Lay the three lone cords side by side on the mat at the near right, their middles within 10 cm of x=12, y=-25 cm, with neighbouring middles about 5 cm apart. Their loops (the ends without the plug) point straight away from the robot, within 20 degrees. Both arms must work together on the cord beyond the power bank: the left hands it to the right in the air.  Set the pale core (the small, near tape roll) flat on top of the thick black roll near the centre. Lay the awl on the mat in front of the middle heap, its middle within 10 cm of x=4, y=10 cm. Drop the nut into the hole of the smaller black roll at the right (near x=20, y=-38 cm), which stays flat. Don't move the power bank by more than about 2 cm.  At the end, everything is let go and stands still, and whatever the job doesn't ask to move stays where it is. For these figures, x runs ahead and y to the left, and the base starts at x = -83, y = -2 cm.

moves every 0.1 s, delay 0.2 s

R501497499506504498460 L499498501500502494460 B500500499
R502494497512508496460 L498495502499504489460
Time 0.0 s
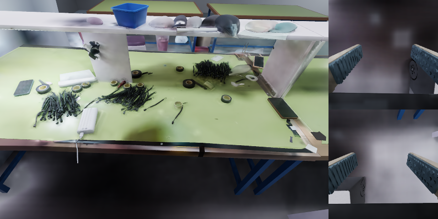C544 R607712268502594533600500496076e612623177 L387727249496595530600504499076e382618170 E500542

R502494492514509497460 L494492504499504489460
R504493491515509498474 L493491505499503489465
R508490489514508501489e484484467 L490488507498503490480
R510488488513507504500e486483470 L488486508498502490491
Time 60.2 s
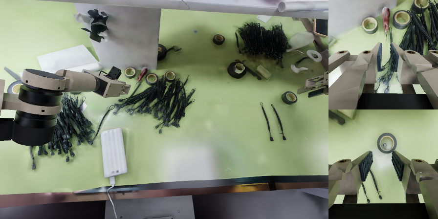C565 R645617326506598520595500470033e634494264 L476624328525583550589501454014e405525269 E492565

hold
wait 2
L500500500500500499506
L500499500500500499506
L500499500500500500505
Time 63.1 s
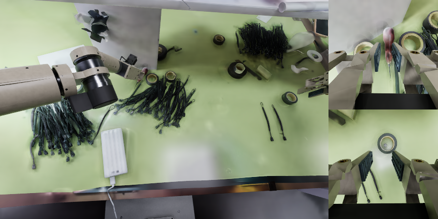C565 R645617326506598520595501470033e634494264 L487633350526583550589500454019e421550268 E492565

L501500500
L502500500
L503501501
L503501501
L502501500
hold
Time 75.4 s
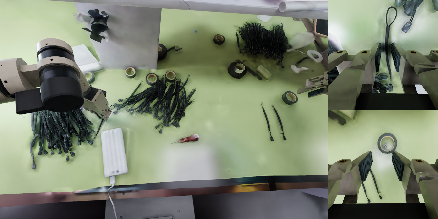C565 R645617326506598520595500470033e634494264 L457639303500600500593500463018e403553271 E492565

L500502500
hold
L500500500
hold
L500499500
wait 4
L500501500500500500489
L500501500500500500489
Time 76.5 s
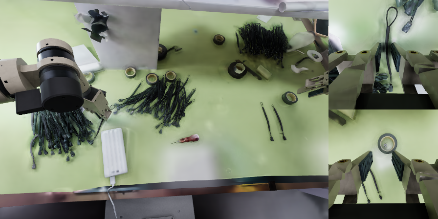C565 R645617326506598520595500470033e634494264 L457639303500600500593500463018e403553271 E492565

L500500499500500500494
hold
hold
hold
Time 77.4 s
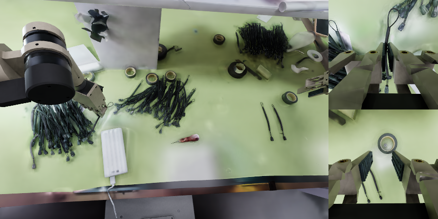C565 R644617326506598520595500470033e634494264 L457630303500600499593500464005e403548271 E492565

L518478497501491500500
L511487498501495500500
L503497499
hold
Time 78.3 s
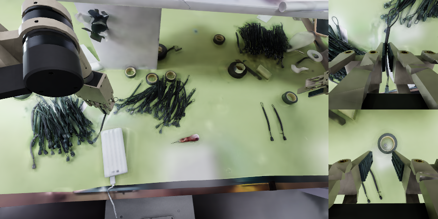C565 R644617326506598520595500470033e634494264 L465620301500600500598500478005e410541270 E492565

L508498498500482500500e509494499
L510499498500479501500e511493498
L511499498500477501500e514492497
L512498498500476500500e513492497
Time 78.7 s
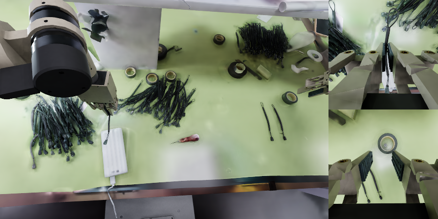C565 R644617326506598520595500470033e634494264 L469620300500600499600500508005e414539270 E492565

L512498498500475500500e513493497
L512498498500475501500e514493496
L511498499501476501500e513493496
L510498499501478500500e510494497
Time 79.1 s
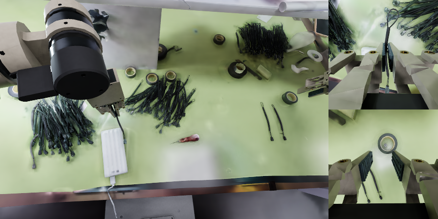C565 R644617326506598520595500470033e634494264 L473619299500600499592501540005e419536268 E492565

L509498499501480500500e509495497
L508499500501484500500e509495497
L506499500500489500500e507496498
L503499500500493500500e504498499
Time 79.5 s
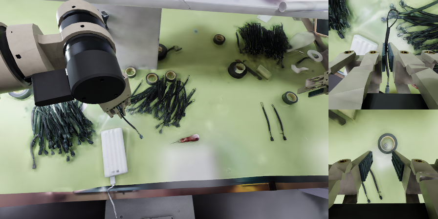C565 R644617326506598520595500470033e634494264 L478619298500600500572500569005e423534267 E492565

Le500499500
hold
hold
hold
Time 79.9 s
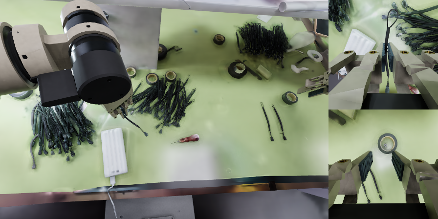C565 R644617326506598520595500470033e633494264 L479618298500600500568500573005e425533266 E492565

hold
R494499502500499499500e495499502
R476496509500493498500e487498504
R451493516501486498500e477498507
R427492519502480498500e467497509
R406492516502475497500e458498509
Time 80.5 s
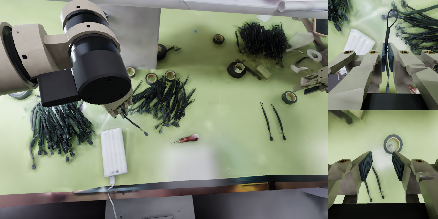C565 R634616330506598521598498480033e627493266 L479618298500600500568500573005e425533266 E492565

R388494508503471497500e452500508
R373496496503468498500e448502506
R365498481503467499500e445504503
R362499465503467501500e445506499
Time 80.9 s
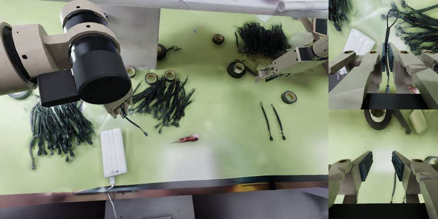C565 R594613335501597526598494517033e611493269 L479618298500600500568500573005e425533266 E492565

R365499449502467503500e448508496
R374499437502469504500e451510493
R389498430501473505500e456510491
R406496428500476506500e463510490
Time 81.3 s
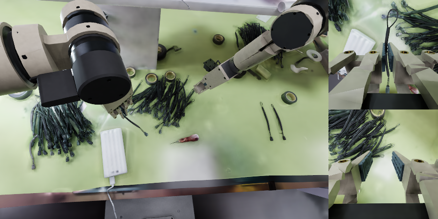C565 R529612317484595527575494566033e587496269 L479618298500600500568500574005e425533266 E492565

R426495435500481506500e471508490
R448495449499487504500e479507492
R471497469499492502500e488504495
R489499489500497501500e496501498
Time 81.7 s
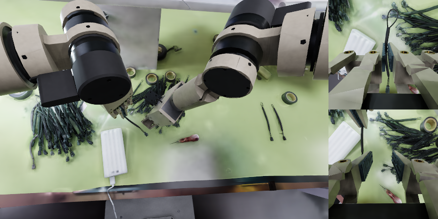C565 R498610294470593521555499583033e574499266 L479618298500600500568500573005e425533266 E492565

R498500498
hold
hold
hold
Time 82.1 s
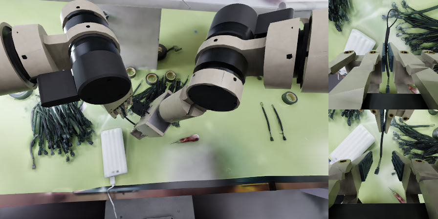C565 R493610289468593519551500586033e571501265 L479618298500600500568500573005e425533266 E492565

R496509502e497509505
R489527504e490525512
R488530503e489528512
R495515500e495514506
R499503499
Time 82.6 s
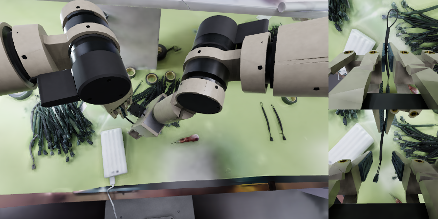C565 R490617290468593520551499586033e569506268 L479618298500600500568500574005e425533266 E492565

hold
hold
hold
R500500500500500500472
R500500500500500500472
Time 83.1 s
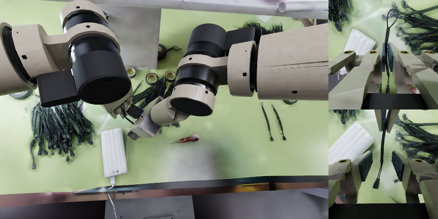C565 R489619290468593519551499586033e568509269 L479618298500600500568500573005e425533266 E492565

R500500500500500500481
hold
hold
hold
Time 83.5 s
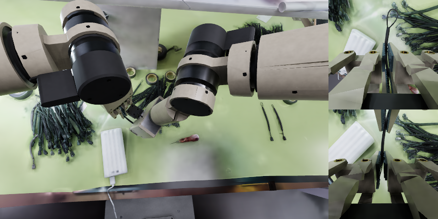C565 R489619290468593519551500586004e568509269 L479618298500600500568500574005e425533266 E492565

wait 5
L500500500500500500518
L500500500500500500518
L500500500500500500513
hold
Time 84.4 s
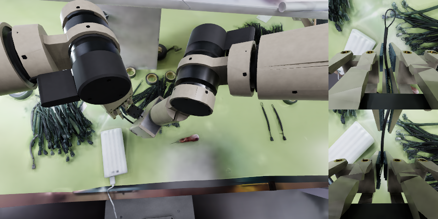C565 R489619290468593519551499586004e568509269 L479618298500600500568500574015e425533266 E492565

hold
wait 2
L500490500500500500505
L500480500500500500505
L500469501
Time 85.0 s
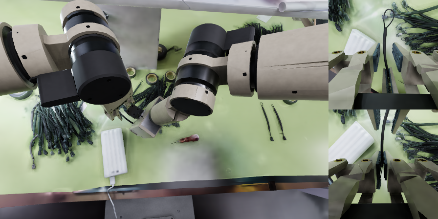C565 R489619290468593519551499586004e568509269 L478617298500600500568500574023e425532265 E492565

L500461501
L501476501
L501494500
hold
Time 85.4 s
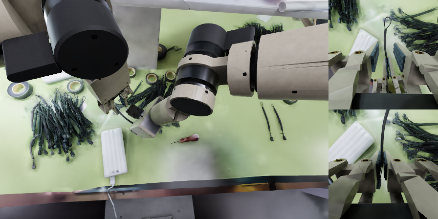C565 R489619290468593519551499586004e568509269 L478605298500600500568500574026e426527264 E492565

hold
hold
R505502502e503499502
R517506510e510497505
R534511520500503499500e518494508
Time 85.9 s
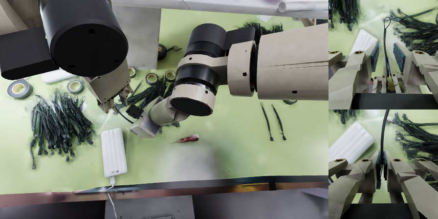C565 R490619290468593519551500586004e570509270 L478604298500600500568500573026e426526264 E492565

R552515527500505499500e526491510
R569517531500507499500e535488511
R584518533500511499500e542487510
R595516529500515500500e547486508
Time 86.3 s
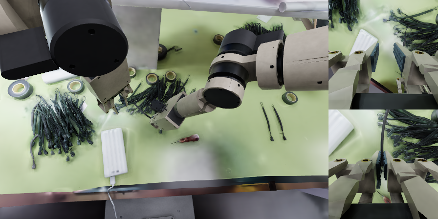C565 R511625300470593521557500582004e581505273 L478604298500600500568500573026e426526264 E492565

R603513523500519500500e552486505
R606509514500522500500e555487501
R605506505500524501500e556488497
R599503496500524501500e557491494
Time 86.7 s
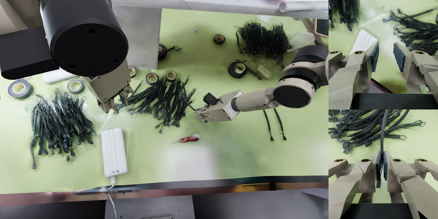C565 R549631308475593528574500567004e599500275 L479604298500600500568500573026e426526264 E492565

R592502488500525500500e556495492
R578502481500524500500e547497490
R562501479500519499500e537499490
R544501482499514499500e527499491
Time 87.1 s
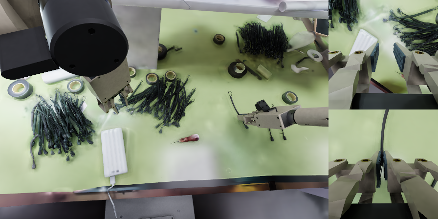C565 R589632304486592535593501536004e620497271 L479604298500600500568500573026e426526264 E492565

R525501489499508500500e515500495
R509500496e505500498
hold
hold
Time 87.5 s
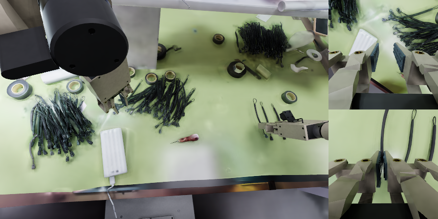C565 R605632297493593536598500519004e630497268 L479604298500600500568500573026e426526264 E492565

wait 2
R500506500e494505507
R500518500e488516517
R500520499e489519518
R499510498e495510509
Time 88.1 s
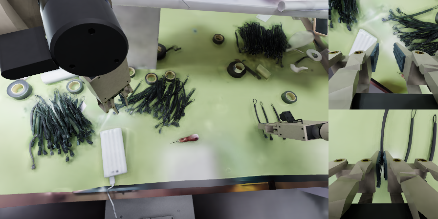C565 R605636297492593537598500519004e629498270 L479604298500600500568500573026e426526264 E492565

R500502500
hold
hold
hold
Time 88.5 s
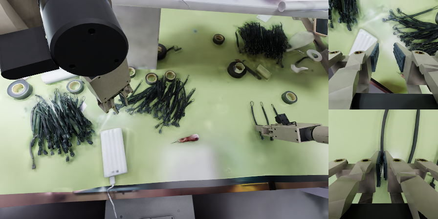C565 R605638297493593536598500519004e627502273 L479604298500600500568500573026e426526264 E492565

R499500500500500500521
R499500500500500500521
R500500500500500500515
hold
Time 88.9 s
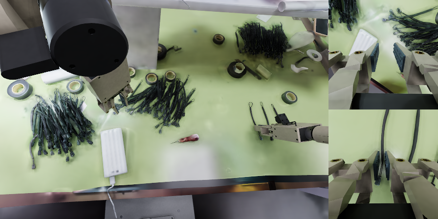C565 R605638297493593536598500519015e627502273 L479604298500600500568500573026e426526264 E492565

hold
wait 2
R500488500
R500476500
R500461501
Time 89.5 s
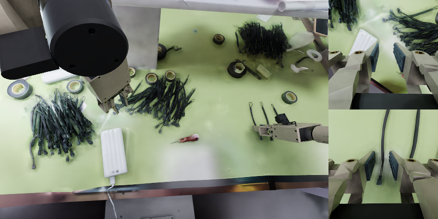C565 R605636297493593536598500519024e628498269 L478604298500600500568500574026e426526264 E492565

R500450501
R500468502
R500491503
hold
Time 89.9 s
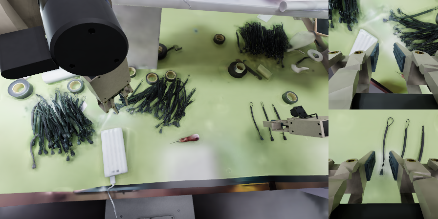C565 R605620296493593537598500518024e629487257 L479604298500600500568500573026e426526264 E492565

hold
hold
hold
hold
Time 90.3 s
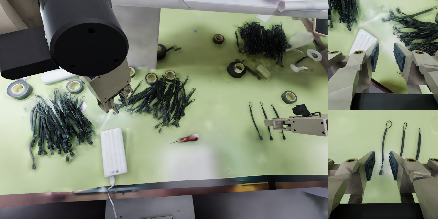C565 R605621297493593536598500519024e629486256 L479604298500600500568500573026e426526264 E492565

hold
hold
hold
hold
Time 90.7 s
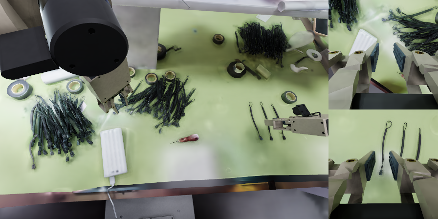C565 R605621297493593537598500519024e629486256 L479604298500600500568500573026e426526264 E492565

hold
hold
hold
hold
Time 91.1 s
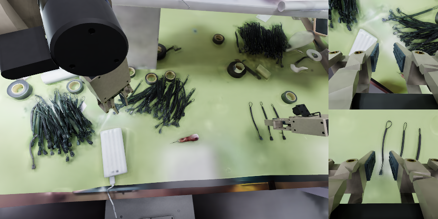C565 R605621297493593536598500519024e629486256 L479604298500600500568500573026e426526264 E492565

done
